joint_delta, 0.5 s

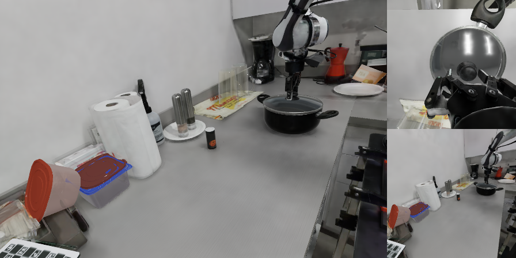R joints -15 27 -21 -118 14 144 -45, 476 -351 142, -1 0 -100, 1 100 0, 78. Camera 234 589 483, 61 -65 -45, -77 -62 -14

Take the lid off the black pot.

R500495501494502503498460
